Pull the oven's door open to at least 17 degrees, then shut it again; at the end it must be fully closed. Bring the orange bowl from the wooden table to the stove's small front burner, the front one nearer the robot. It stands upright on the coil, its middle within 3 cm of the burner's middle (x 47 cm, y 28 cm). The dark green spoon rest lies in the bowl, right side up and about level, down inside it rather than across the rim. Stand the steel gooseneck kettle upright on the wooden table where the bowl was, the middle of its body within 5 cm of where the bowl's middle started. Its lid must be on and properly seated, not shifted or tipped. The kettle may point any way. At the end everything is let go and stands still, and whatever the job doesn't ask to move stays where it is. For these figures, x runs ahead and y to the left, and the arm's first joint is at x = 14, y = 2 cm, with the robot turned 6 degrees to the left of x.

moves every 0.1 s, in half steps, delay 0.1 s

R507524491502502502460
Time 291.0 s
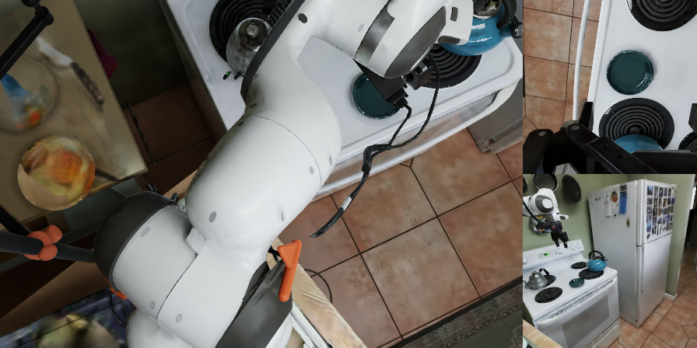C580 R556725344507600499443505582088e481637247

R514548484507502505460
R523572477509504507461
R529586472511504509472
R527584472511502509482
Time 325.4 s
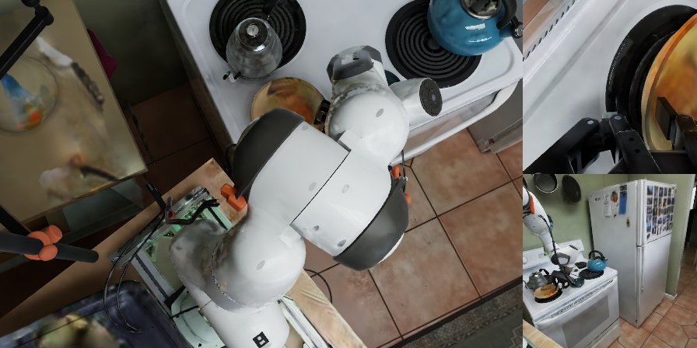C580 R533800337455589510417455533034e515649273

hold
hold
hold
hold
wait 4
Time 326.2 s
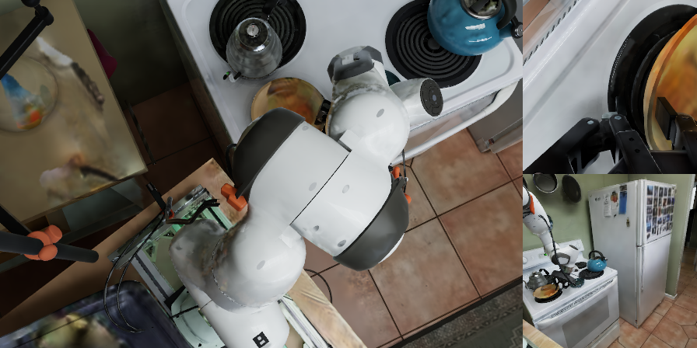C580 R534800337456589510418455534034e515649273

R510476497
R519454493
R544428496
R564408498500500498500
R580424508499500496500
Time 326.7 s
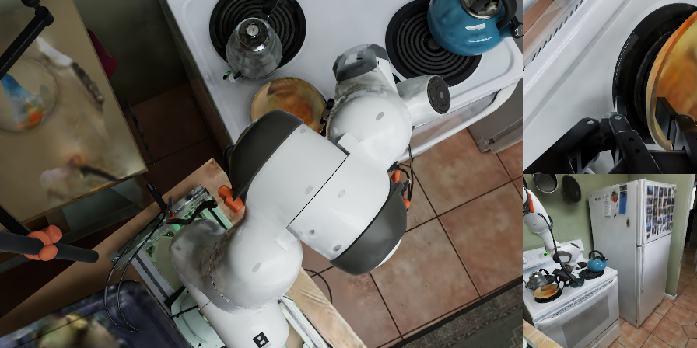C580 R538796337457590510417456534034e514648272

R587446515499500494500
R573472517499500494500
R571492521499500496500
R574506527497500496500
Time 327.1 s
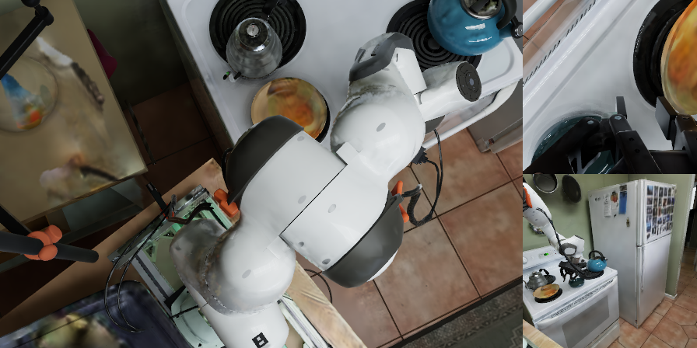C580 R551787339462592510414461533034e514647270

R572512527497500496500
R579516530497500496500
R583516533499500496500
R579514532499500496500
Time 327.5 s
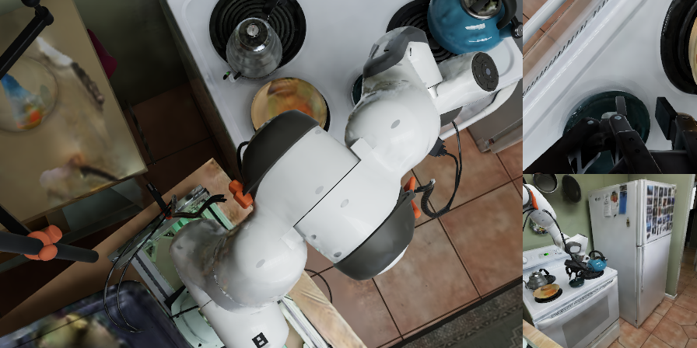C580 R562788343467594509412466534034e518650272

R577514532499500496500
R571514531499500496500
R564512528
R556510525500500498500
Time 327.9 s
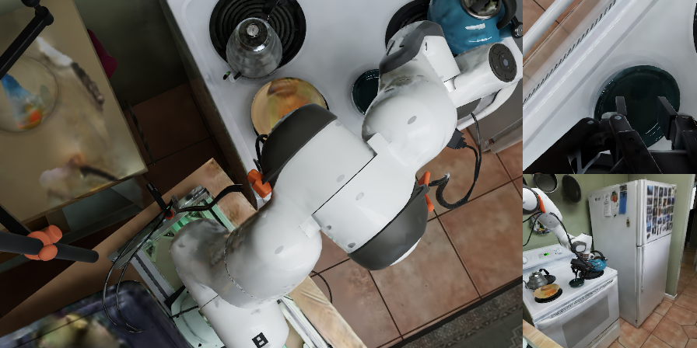C580 R574789347472595509411470533034e523654275

R537508517
R530508514
R524506513498500502500
R524504511
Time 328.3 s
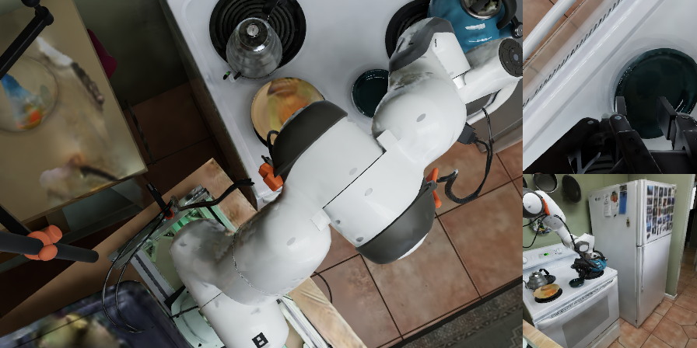C580 R580790349474596510410472533034e526657277

R519504510498500502500
R519504510
R517504508498500502500
R517504508
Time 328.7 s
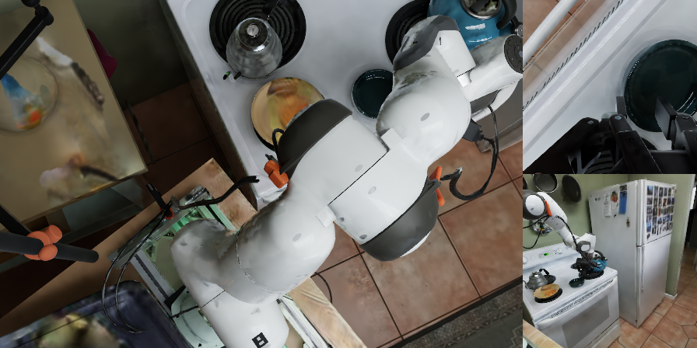C580 R584791351475596510410473534034e528659278

R513504506
R507504505
R503502504
hold
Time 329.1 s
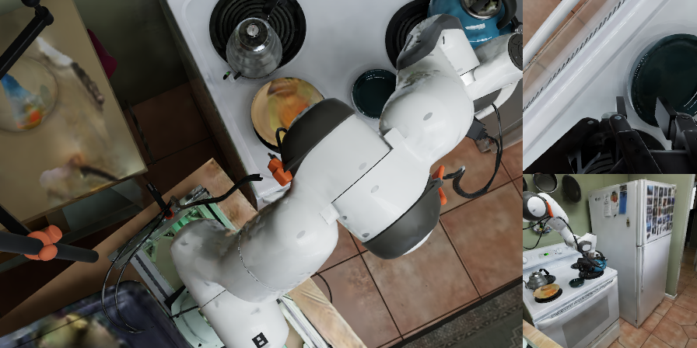C580 R586791351476597510410474534034e529660278

hold
hold
hold
hold
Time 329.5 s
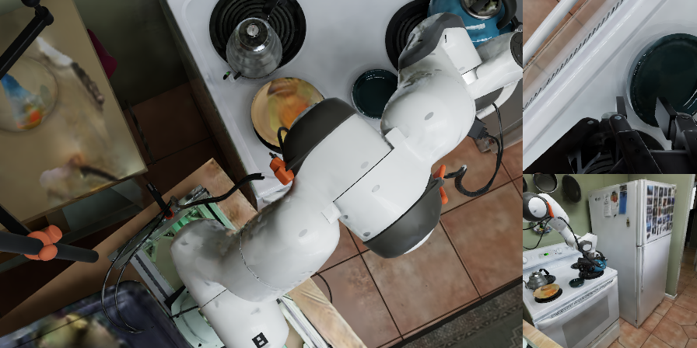C580 R586791352474596509410473534034e529661279

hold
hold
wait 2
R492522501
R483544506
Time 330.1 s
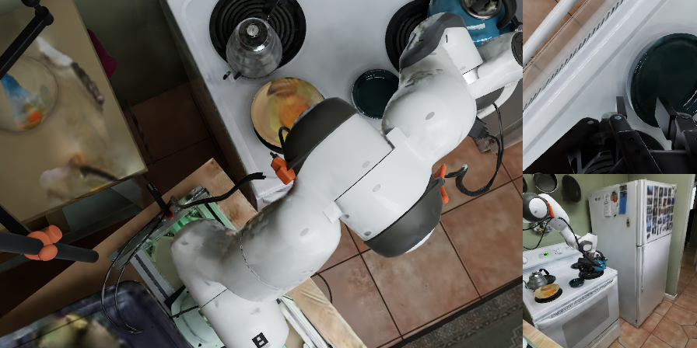C580 R586791352474596509410472534034e530661279

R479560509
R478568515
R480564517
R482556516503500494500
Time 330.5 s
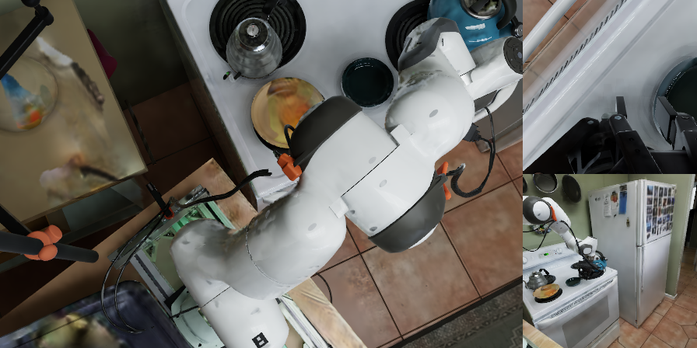C580 R583798352472596508411471534034e532664281

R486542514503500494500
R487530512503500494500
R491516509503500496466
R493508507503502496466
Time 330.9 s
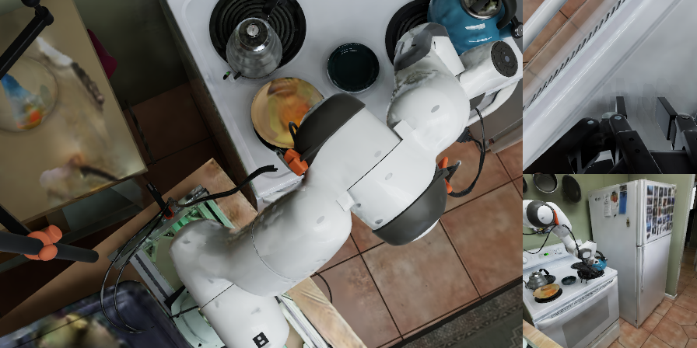C580 R582805353472596507410472534033e533667283

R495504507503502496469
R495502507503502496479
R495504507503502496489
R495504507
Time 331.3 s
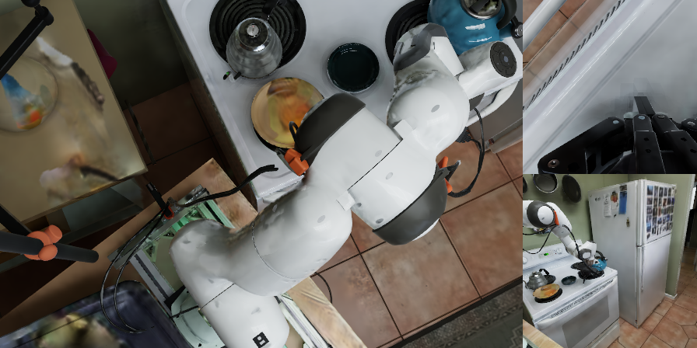C580 R582805353473596508410472534000e533667283

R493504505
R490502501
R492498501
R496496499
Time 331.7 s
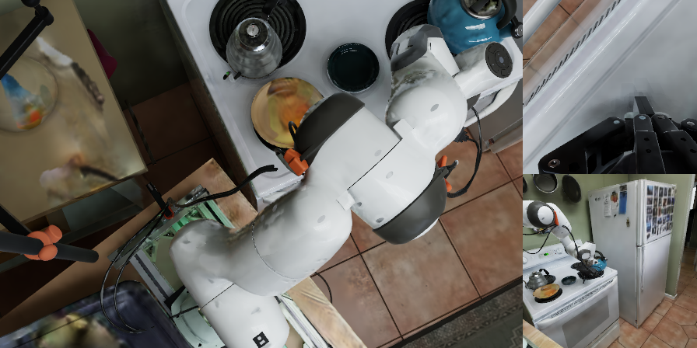C580 R582806354474596509410473534000e533667283

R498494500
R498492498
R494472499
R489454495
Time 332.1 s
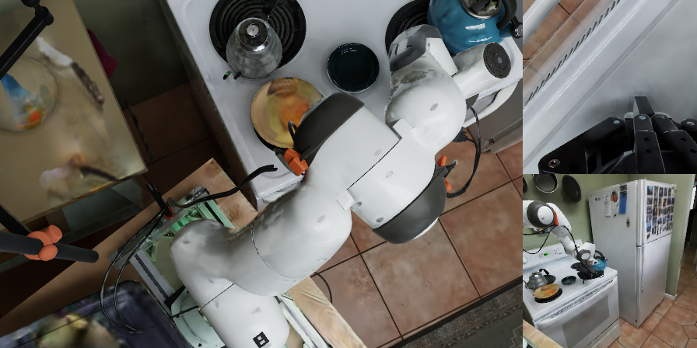C580 R581806354475596509410473534000e533667283

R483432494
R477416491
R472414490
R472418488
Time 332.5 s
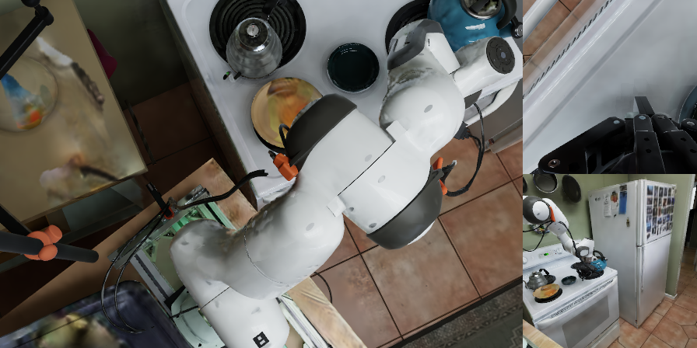C580 R581798354476597510410474534000e530662281

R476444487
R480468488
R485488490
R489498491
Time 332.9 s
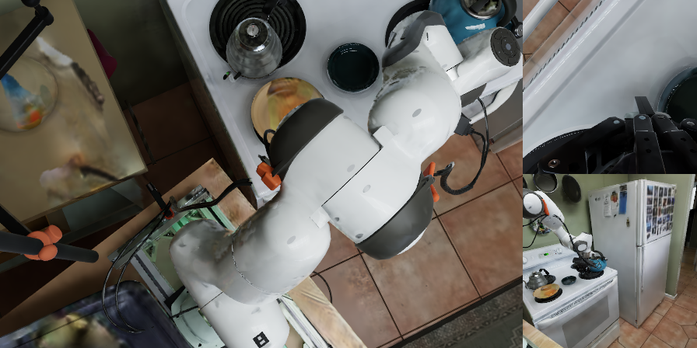C580 R579790354477597510410475534000e525657278

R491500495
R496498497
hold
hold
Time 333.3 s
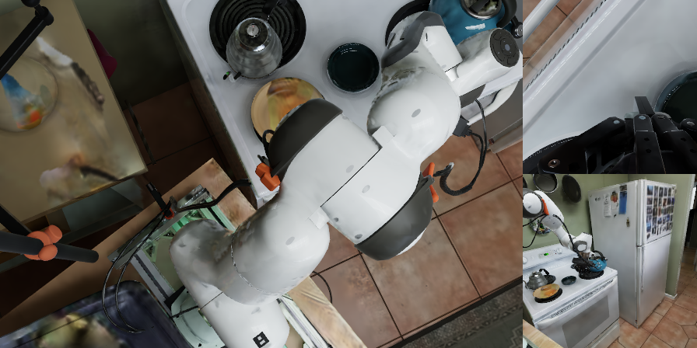C580 R577790353475596509410473534000e525657278

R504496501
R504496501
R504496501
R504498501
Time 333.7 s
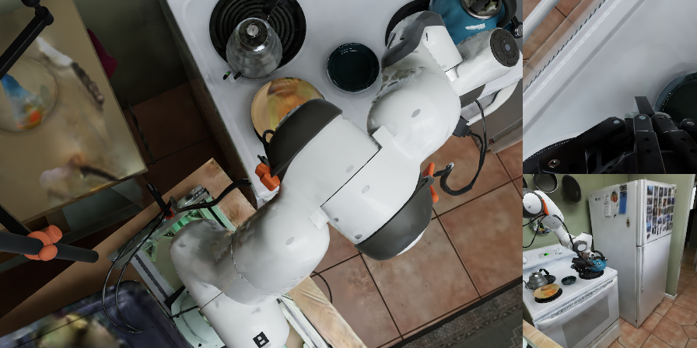C580 R577790352475596509410473534000e525657277

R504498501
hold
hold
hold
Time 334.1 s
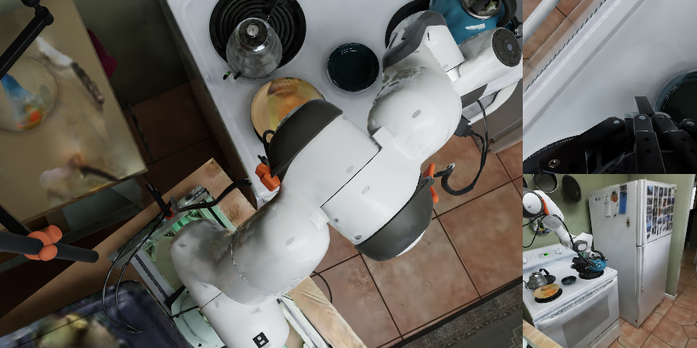C580 R577789352475596509410473534000e525657277

hold
R491504523500498500534
R482504545500498500534
R471508570500498500532
R465514587498500500522
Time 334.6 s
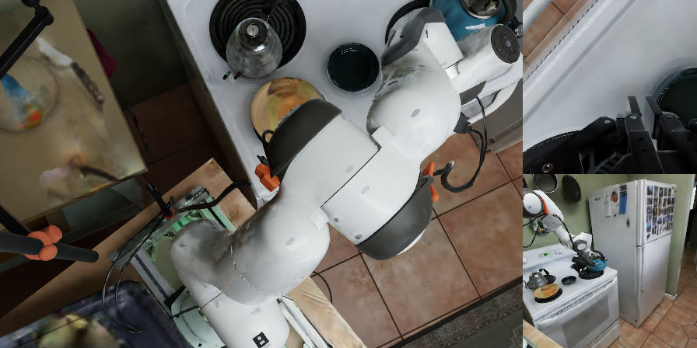C580 R576788355474596510410472533017e525657278

R470520581498500498512
R473546568
R477570555
R489568538
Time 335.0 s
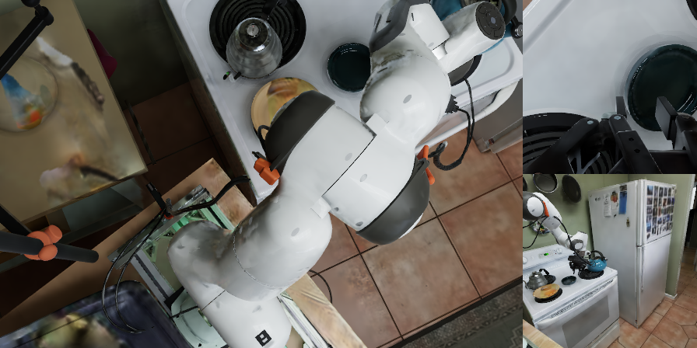C580 R569789366473596510410471533034e525660282

R496572529
R501570522499502494500
R502564518499502494500
R500562516499502494500
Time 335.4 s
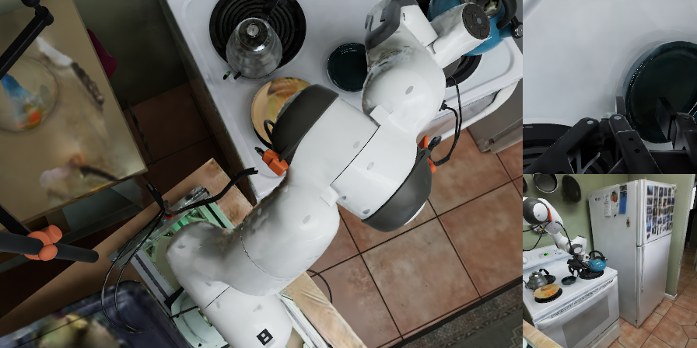C580 R567797369472596509410470533034e527664286

R500552516499502494500
R502544516499502494500
R504532516499500492465
R506522515499500492465
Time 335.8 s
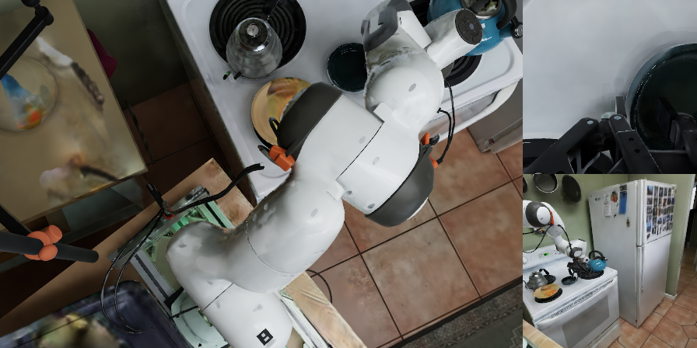C580 R565803369471595509411470533033e529667287

R508518513499500492468
R508516511499500492479
R509516509499502492489
R507516509499500492493
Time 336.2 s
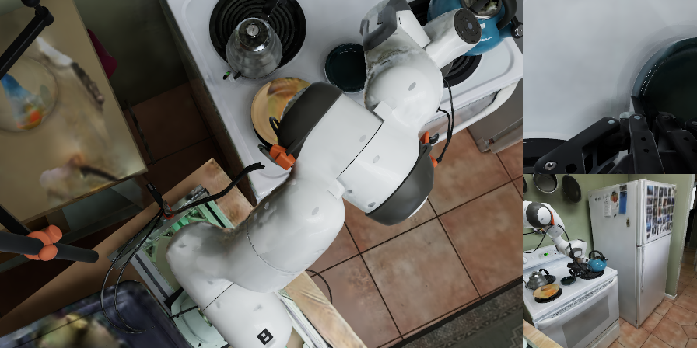C580 R565803370472595509411470533007e529667288

R507516507499500494493
R507516505499500494493
R506516501
R506516499
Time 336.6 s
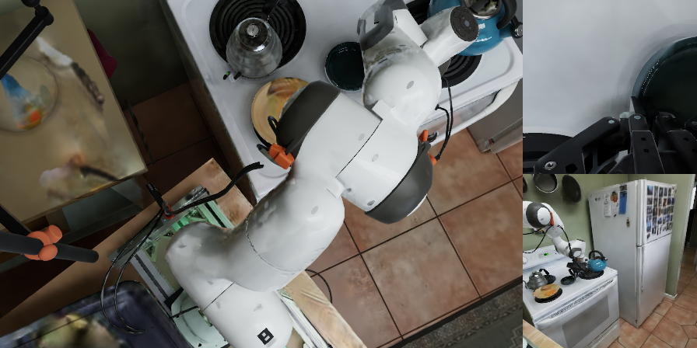C580 R566804371474596510410472534007e528667288

R506516497
R506516497
R501496494
R499476490
R494450487
R490424483
R485406480
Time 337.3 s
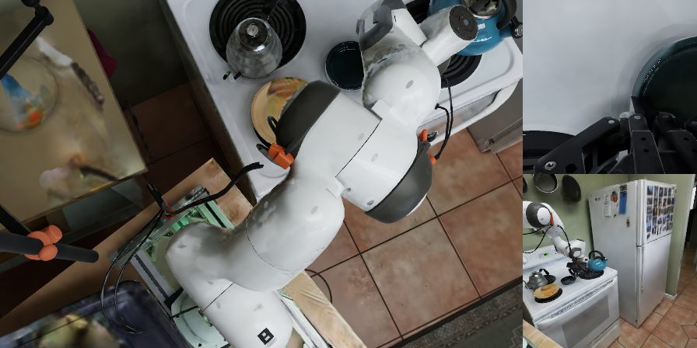C580 R566803372475596510410473534007e528667288

R478396473
R473414467
R473436467
R473456467495498505493
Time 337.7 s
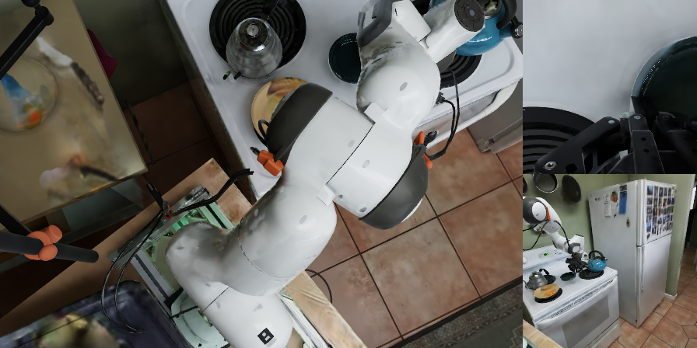C580 R567794372477597511409474534007e525662286

R476470471495498505493
R478472473497498504493
R480472474
R485472478
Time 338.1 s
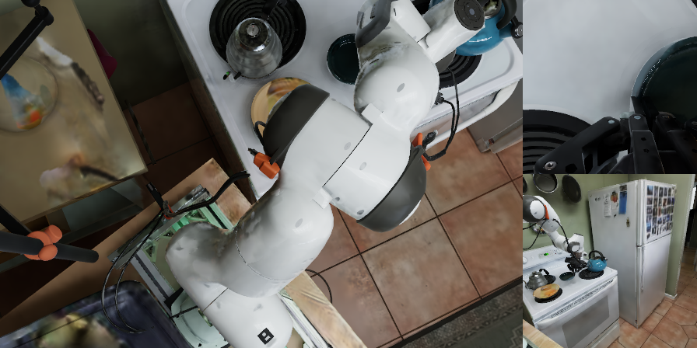C580 R565793371476597510410474534007e524661285

R490476483
R494484489
R499494494
hold
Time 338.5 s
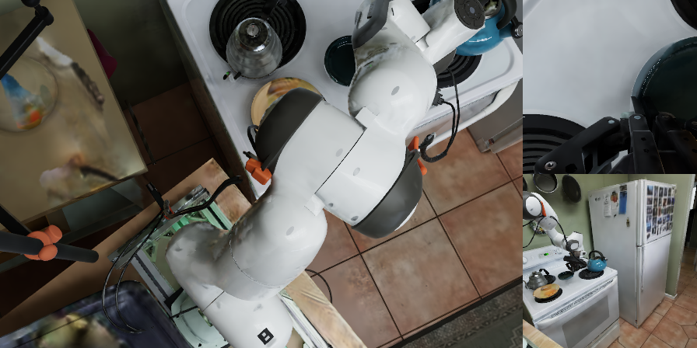C580 R563789368475597509409474533007e522658283

R501506504
R501506508
R501504510
R501504510
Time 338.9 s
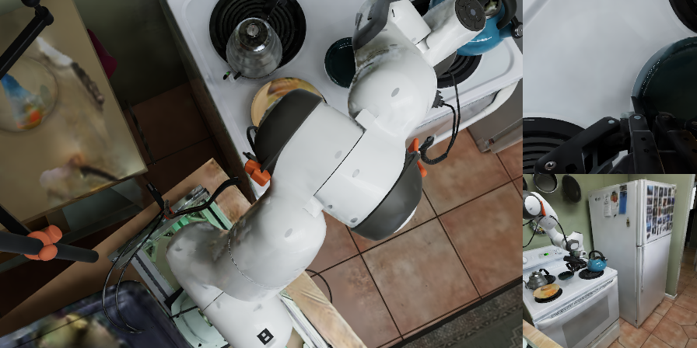C580 R563789367475596508410474534007e522658282

R501504510
R501504510
R503504508
R503504508
R505504507
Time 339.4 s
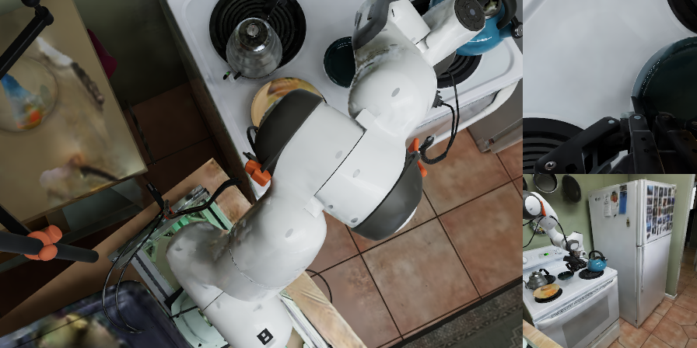C580 R563789367475596509410473534007e522658282

R505502507
R505500507
R503500506
hold
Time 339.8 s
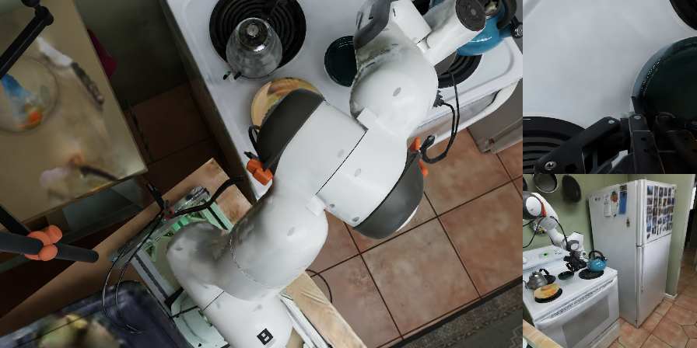C580 R563789368474596509410473534007e522658282

hold
hold
hold
R478498483498500500493
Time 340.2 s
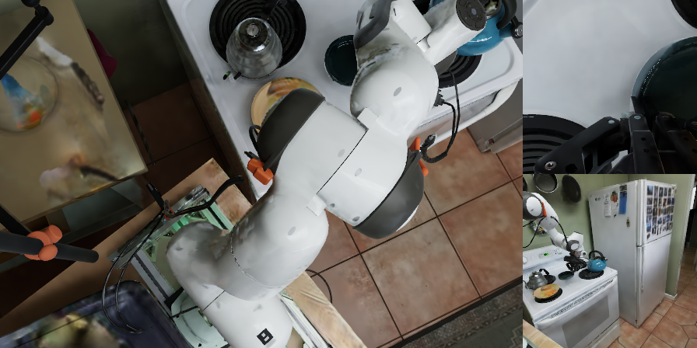C580 R563789369474596509410473533007e522658283

R457498467
R435496448494502499493
R420490432494502499493
R420484426494502497493
R417478422493502495493
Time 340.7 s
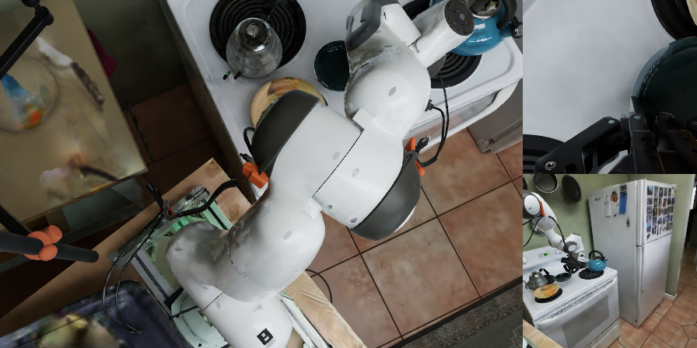C580 R556791365472596507410471533007e520656281

R415478418493502495493
R419478422493504495493
R417480420493504495493
R415480418493506493493
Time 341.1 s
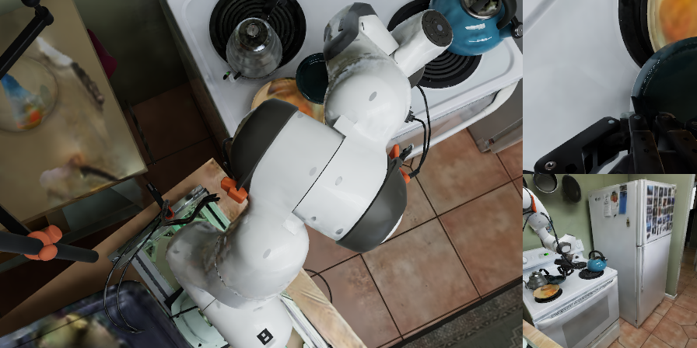C580 R545790357471596505410472533007e514651277

R419482422493506493493
R419492422493506493493
R421500424493506493493
R428506429495506493493
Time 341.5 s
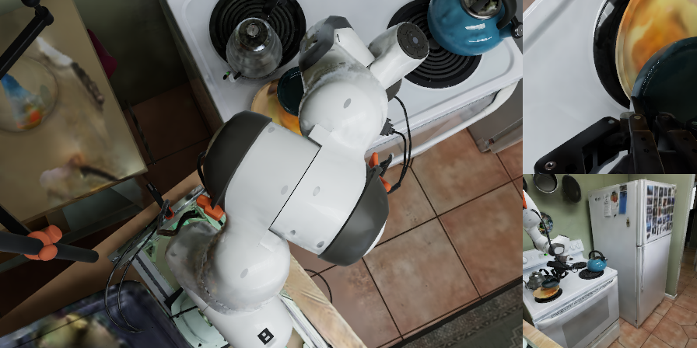C580 R534790349471596502410472533007e507646273

R444518441495506493493
R460526455497506492493
R473528465497506494493
R482522474497506494493
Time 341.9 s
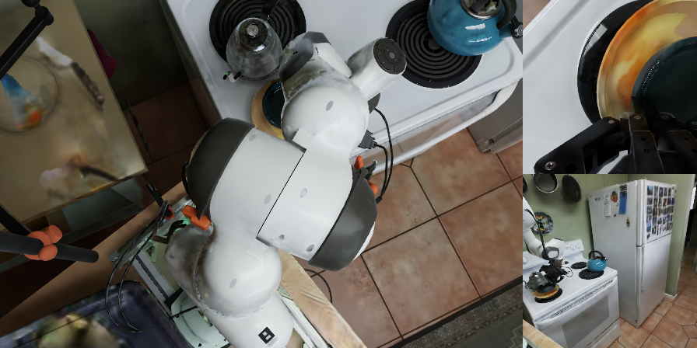C580 R527793343472596501409473533007e504645271

R487522481497506496493
R488522487499506496493
R489524489499504496493
R489524489
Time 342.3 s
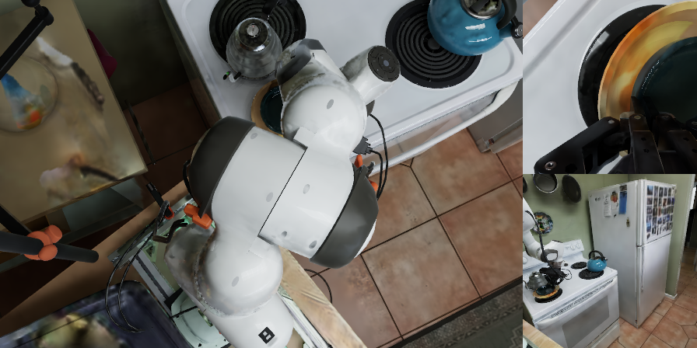C580 R526796340473596501410474535007e504645272

R491520491
R491520491
R493520491
R493516491
